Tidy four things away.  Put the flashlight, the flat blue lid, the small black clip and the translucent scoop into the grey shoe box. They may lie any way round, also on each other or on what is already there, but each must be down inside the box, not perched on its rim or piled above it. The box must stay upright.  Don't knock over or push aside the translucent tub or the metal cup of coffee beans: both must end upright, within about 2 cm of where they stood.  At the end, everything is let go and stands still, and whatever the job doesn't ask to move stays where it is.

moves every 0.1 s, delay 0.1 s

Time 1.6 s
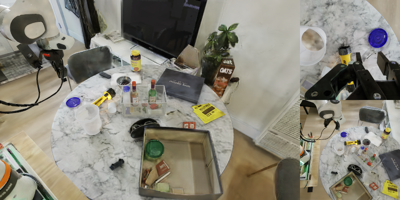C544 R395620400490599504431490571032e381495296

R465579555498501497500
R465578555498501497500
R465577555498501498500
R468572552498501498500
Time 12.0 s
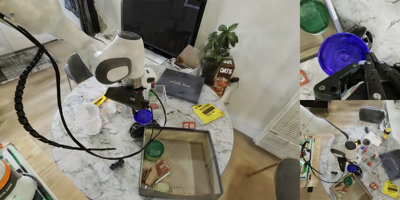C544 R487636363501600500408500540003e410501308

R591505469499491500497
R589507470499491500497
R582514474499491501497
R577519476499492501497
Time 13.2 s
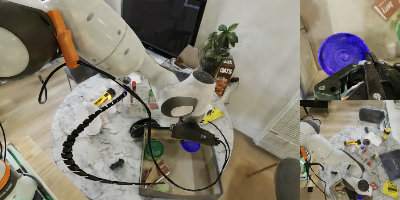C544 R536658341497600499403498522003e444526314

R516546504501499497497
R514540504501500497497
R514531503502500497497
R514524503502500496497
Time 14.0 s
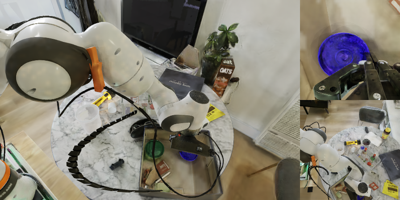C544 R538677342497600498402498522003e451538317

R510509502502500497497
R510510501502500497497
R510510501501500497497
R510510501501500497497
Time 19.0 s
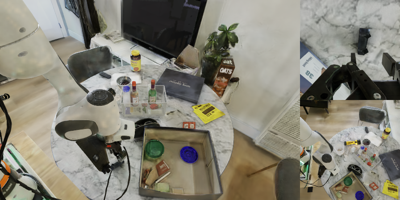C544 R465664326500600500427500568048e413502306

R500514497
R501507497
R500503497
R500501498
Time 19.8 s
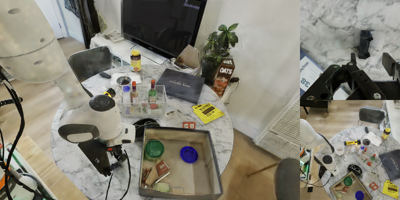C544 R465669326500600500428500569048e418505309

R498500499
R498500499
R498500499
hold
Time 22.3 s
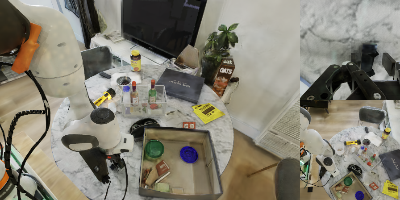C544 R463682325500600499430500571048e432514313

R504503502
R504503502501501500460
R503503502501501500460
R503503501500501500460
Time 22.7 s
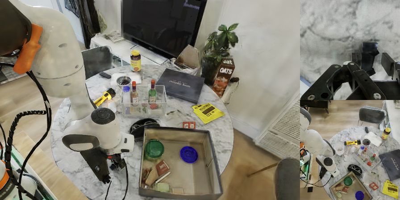C544 R464682325500600499430500572040e433515313

R501502500500500500466
R500501501500500500476
R500501500500500500481
R500501500500500500481
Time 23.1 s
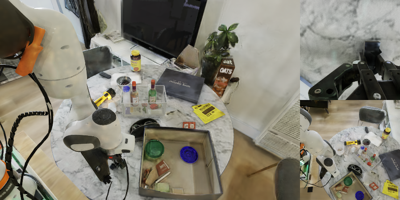C544 R464683325500600500431500572020e433515313

R500498500500500500481
R500496500
R500489500
R500482500
R499470500
R499460500
R495447499
R492437499
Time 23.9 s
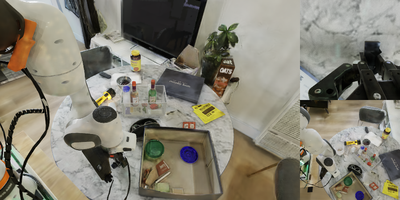C544 R467679326501600500431501572020e429512312

R493431501500499501490
R494428502500498502490
R501431503501496502490
R507436503501495502490
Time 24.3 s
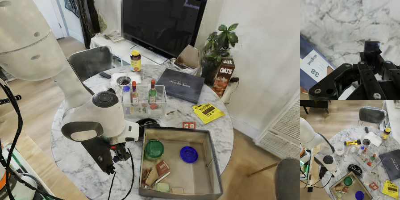C544 R470663326502600499429502570020e415503307

R519446503500492502490
R530454505499490502490
R544467507499486502490
R555476508498483502490
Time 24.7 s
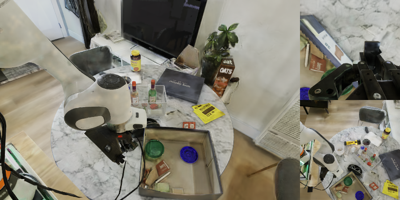C544 R478649329502600501423501564020e406498299

R567489508498480503490
R577501510498478503490
R585512511498477504490
R590519512497476504490
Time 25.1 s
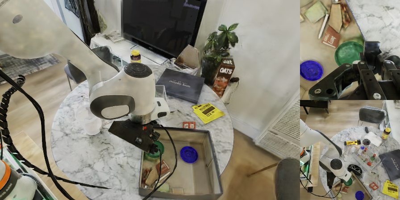C544 R501643332504600501411503545020e415502304

R587525514497477504490
R583528516498478504490
R574533516499480504490
R567536515499482504490
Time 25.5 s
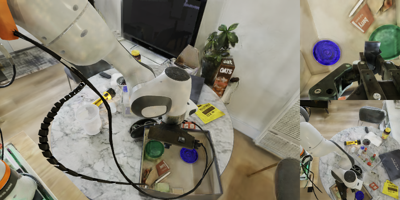C544 R523649335503600500403503526020e430513311

R557537513499485504490
R549537511500487504490
R538535509500490503490
R531533508500493503490
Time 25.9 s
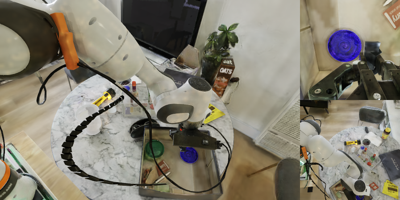C544 R539661338503600499401503510020e444527315

R520530506500495503490
R513527505500497503490
R507522503500498503490
R504518502
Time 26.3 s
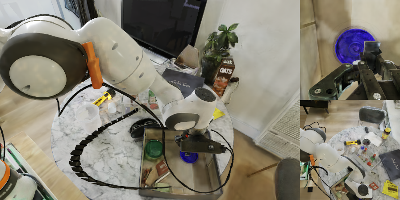C544 R545674340501600499400501505020e451538317

R503512502
R503507502
R503503502
R503501502
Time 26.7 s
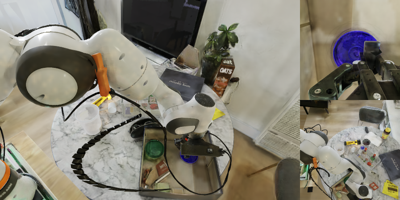C544 R545678340500600498400500505020e453542317

R503500502
R503500501
R503500501
R503499501
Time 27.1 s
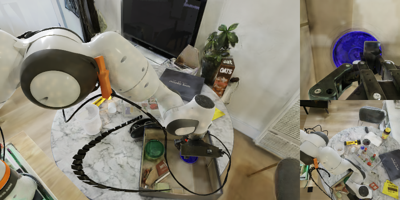C544 R545680340500600498400500505020e453544317

R503498502501500500515
R504497502501500499515
R503497501501500500515
R503497501501500500507
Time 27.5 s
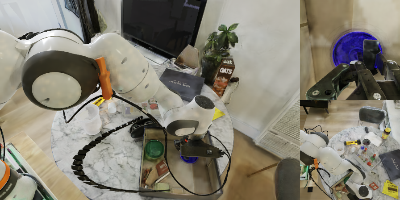C544 R545681340500600498400500505031e454544317

R503496501
R502496501
R501497501
R499498501
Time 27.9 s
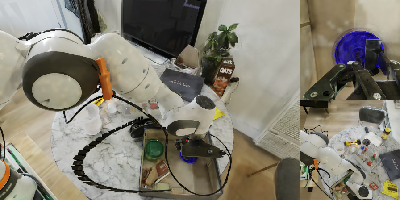C544 R546680340500600499400500505035e454544317

R499498500
R498499500
R498499500
R498499499
R498499499
R498499499
R498499499
R498499500
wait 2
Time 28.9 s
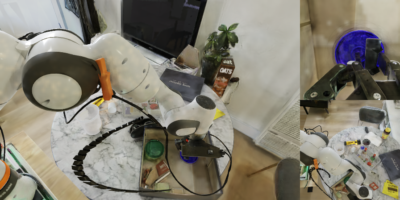C544 R546680340500600499400500505035e454544317

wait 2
R500496500
R500494500
R499487500
R499481499
R499472499
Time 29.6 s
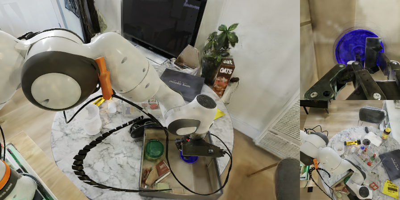C544 R546679340500600500400500505035e454543317

R497465498
R493459499
R487456500499501500500
R478454504499502500529
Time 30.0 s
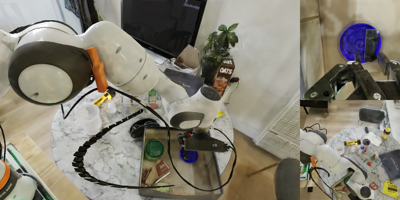C544 R547669342500600501400500505035e451539316

R470454508498503500529
R459457516498505500526
R451459520497506500516
R442466525497507499506
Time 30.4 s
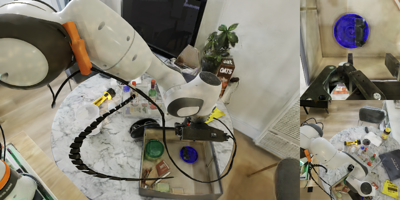C544 R542656347499600503400499506060e445529316

R436471527496508499500
R428479530496510499500
R424485533496510498500
R421490536496511497500
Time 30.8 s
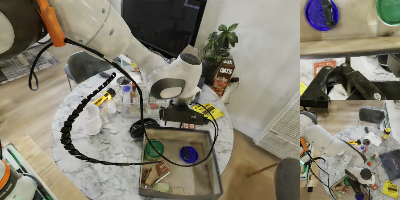C544 R524648359496600503401496513063e434519318

R421493539496511495500
R420495540497511495500
R421495541498511495500
R422495542499512495500
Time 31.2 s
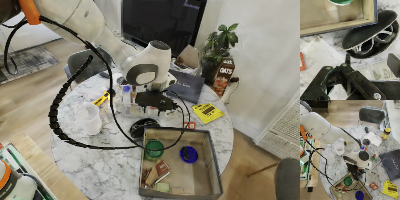C544 R496647377495600500403495523063e422511321

R424494542499512494500
R425494543499512494500
R425495544499511495500
R426495546500511495500
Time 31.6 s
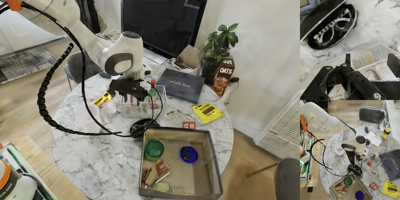C544 R475646390496600499405496532063e413508323

R427496546500511495500
R432499545500511495500
R435503543501511495500
R443509539501510495500
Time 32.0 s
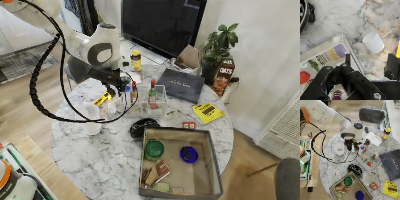C544 R450645406496600498409497541063e406507326

R450516537501510495500
R460522533501508495500
R467527531501507495500
R476530528501506495500
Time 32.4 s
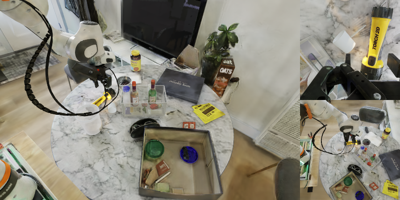C544 R432647415496600499412497548063e401508330

R482531526501505496500
R491531521501504496500
R496530517501503496500
R502527513501503496500
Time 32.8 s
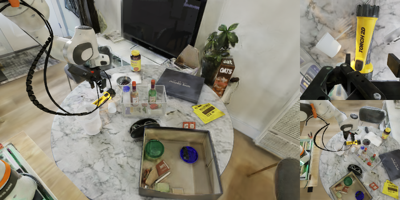C544 R424655420496600498414498551063e400512337

R504524511502502496500
R504518509502502496500
R504512508502501496500
R504508508502501496500
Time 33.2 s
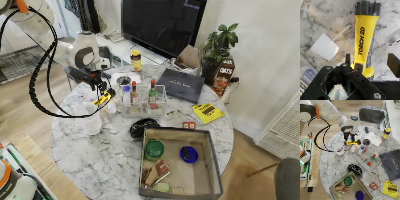C544 R424660421496600498415498552063e401515340

R504505508502501496500
R504505507502501496500
R504505507502501496500
R502506505501501497500
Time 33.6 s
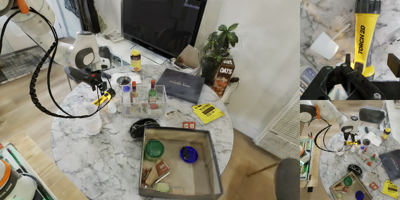C544 R425660422497600499415498552063e401515340

R501505503
R502503502
R503501501
R503499500
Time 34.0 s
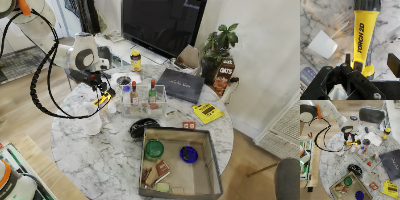C544 R424662423499600499415500553063e401516341

R502498499
hold
hold
hold
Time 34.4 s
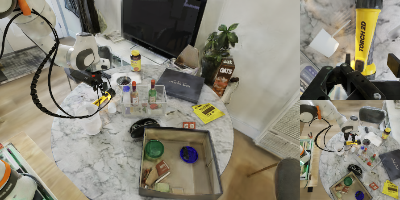C544 R425661423500600500415500553063e401517342

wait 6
R499503499
R499506499
R499516498500501500500
R498526498
R498535499500502500500
R498542500500503500500
R499541502501504500500
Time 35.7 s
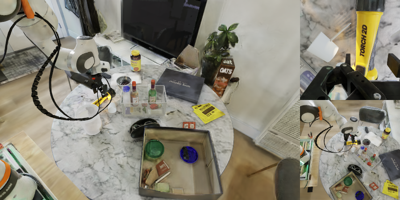C544 R425667422500600499416500554063e401519344

R500537504501503499500
R500527506501503500500
R500518508
R501513508
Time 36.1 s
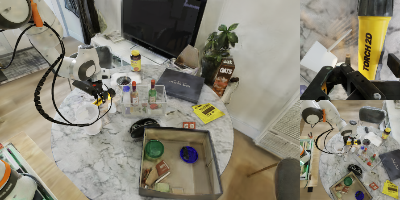C544 R424676421500600498417501555063e402524348

R501511508
R501510507
R500509506
R500508506
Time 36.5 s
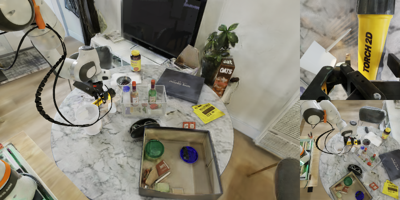C544 R424677422500600498417501555063e403525349

R500507505
R500506505501502500460
R500506505501502500460
R500506505501501500460
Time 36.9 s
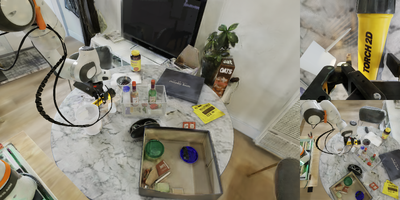C544 R424678422500600498417501556055e403526350

R500505503501501500460
R500503502501500500460
R500503502501500500460
R500503502501500500460
